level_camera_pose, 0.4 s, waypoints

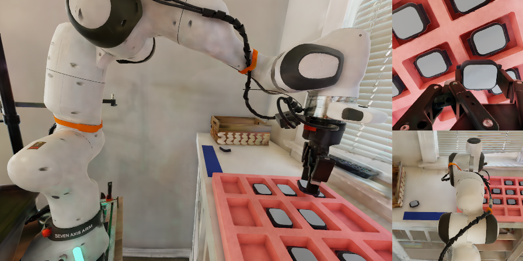R 305 213 351, 0 100 -3, 40 3 92, 52. Camera 286, 2 26 97, 100 -7 0
R576553338500600497540503592052

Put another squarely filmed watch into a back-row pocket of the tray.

R586552326500600499523500597012
